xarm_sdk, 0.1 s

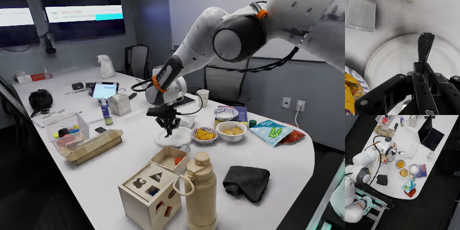R 740 4 77, 3 -4 -100, 86 50 0, 11. Camera 30 534 592, 71 -56 -43, -65 -75 -9
arm.set_servo_cartesian([739.8, 4.1, 76.7, 180.0, 2.9, 120.2])
arm.set_gripper_position(103)

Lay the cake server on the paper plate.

arm.set_servo_cartesian([741.2, 6.0, 76.9, 180.1, 3.3, 120.2])
arm.set_gripper_position(1)
